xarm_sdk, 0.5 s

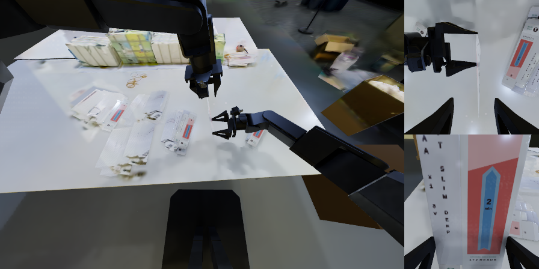R 515 -30 123, 1 98 -18, 100 -1 2, 74. L 530 6 291, 0 -20 -98, 1 98 -20, 43. Base. Camera 217 25 555, 50 0 -86, 0 -100 0
right.set_servo_cartesian([515.4, -30.3, 123.0, 172.4, -79.8, 96.9])
right.set_gripper_position(625)
left.set_servo_cartesian([530.0, 6.5, 291.4, -168.5, 0.1, 179.7])
left.set_gripper_position(366)
base.move(0.0, 0.0, 0.0)

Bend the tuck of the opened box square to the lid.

right.set_servo_cartesian([515.3, -30.3, 122.8, 172.3, -79.7, 97.1])
right.set_gripper_position(581)
left.set_servo_cartesian([529.8, 6.6, 290.9, -168.5, 0.1, 179.6])
left.set_gripper_position(0)
